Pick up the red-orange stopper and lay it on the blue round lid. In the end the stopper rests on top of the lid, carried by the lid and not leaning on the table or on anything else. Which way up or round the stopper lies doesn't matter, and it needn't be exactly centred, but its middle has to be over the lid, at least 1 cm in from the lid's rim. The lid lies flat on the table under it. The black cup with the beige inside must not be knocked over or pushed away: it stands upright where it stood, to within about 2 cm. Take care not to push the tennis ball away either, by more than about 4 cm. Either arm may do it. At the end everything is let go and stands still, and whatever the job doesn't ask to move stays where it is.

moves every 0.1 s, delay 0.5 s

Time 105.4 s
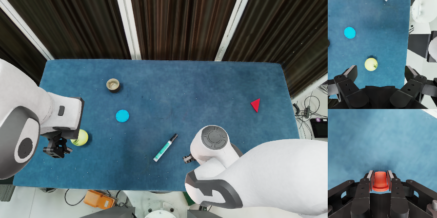C569 R537722284500600500410500456024e559563234 L438648288501600499497499400085e433564170

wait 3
R497486501500499500490
R493473504500498500490
R478459513500496500490
R466449521501494498490
R459453525501494498490
R457462526501495498490
R457472523500495499490
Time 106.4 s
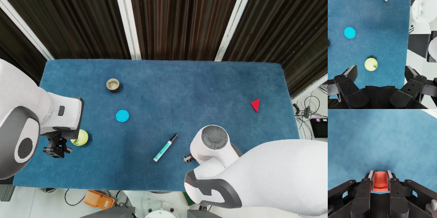C569 R536721284499600500410499457022e558562233 L438648288501600499497499400085e433564170

R466483516
R464488516
R461491518498499500490
R455492521
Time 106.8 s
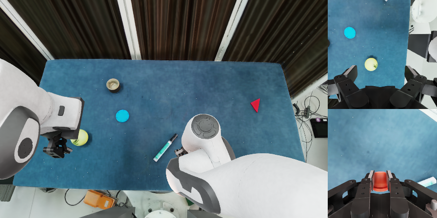C569 R527710290499600501411500453022e554559223 L438648288501600499497499400085e433564170

R461495518497499500490
R458497519497499500490
R457498520497498500490
R452498523
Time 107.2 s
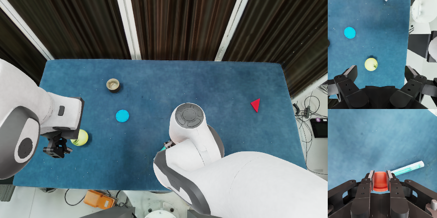C569 R517704296500600502413501450022e552559222 L438648288501600499497499400085e433564170

R460498519
R460500521498499500490
R459501523
R455502525498499499490
